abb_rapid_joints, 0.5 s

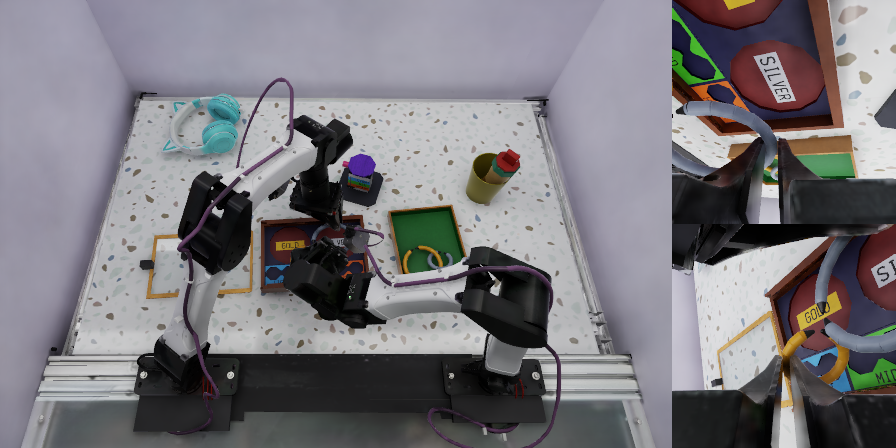R joints 73 102 55 6 50 87, 230 88 102, 87 24 -43, -18 -66 -73, 9. L joints -36 127 111 -80 8 -110, 310 14 87, -16 -5 -99, 95 -26 -14, 10. Camera -170 24 964, 48 -1 -88, 0 -100 1
T_ROB_R: MoveAbsJ [73.1,101.8,54.6,6.0,50.2,87.3], vmax, fine, tool0;
T_ROB_R: g_MoveTo 9.1;
T_ROB_L: MoveAbsJ [-35.7,126.7,111.2,-79.5,7.7,-110.1], vmax, fine, tool0;
T_ROB_L: g_MoveTo 9.7;

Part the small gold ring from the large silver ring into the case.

T_ROB_R: MoveAbsJ [71.4,105.3,59.7,5.5,43.7,69.4], vmax, fine, tool0;
T_ROB_R: g_MoveTo 0.0;
T_ROB_L: MoveAbsJ [-35.7,126.7,111.0,-79.5,7.7,-110.1], vmax, fine, tool0;
T_ROB_L: g_MoveTo 0.0;
